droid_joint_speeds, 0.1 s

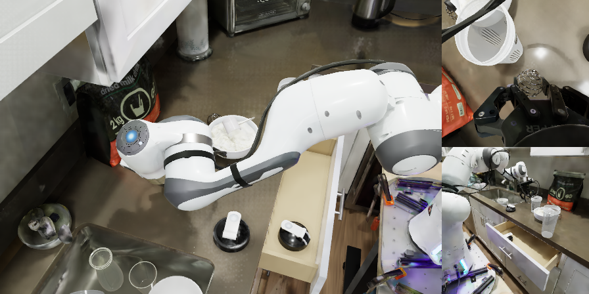R joints 30 48 -15 -66 -12 106 -17, 705 169 65, -1 -41 -91, -67 68 -30, 51. Camera 402 688 836, 23 -65 -72, -94 -33 0

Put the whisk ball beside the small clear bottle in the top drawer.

[0.10, -0.55, -0.01, -0.79, 0.05, 0.26, 0.31, 0.88]
